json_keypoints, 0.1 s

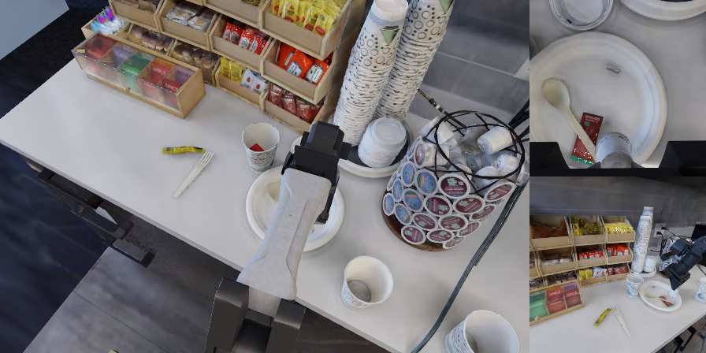R 476 90 82, 34 6 -94, 18 -98 0, 30. Camera 150 -8 769, 46 28 -85, 51 -86 0
{"arm": {"points": [435.7, 82.4, 194.6, 471.5, 114.2, 81.8, 480.7, 64.9, 82.0]}}

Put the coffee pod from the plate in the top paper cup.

{"arm": {"points": [416.5, 56.5, 268.9, 461.9, 84.6, 158.9, 466.1, 37.3, 158.8]}}
